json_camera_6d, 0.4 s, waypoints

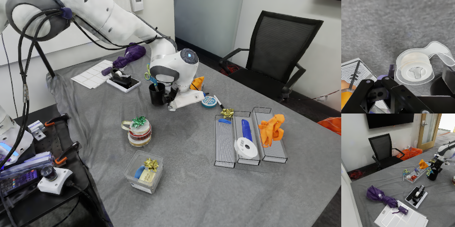R 20 -57 955, -13 43 89, -92 28 -27, 72. Camera 624, -4 -74 -67
{"arm": {"position": [0.020, -0.057, 0.955], "rotation": [0.367, 0.858, -0.359, -0.921, 0.283, -0.267], "gripper": 0.072}}

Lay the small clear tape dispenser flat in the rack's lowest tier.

{"arm": {"position": [0.025, -0.058, 0.960], "rotation": [0.365, 0.865, -0.343, -0.923, 0.288, -0.255], "gripper": 0.017}}
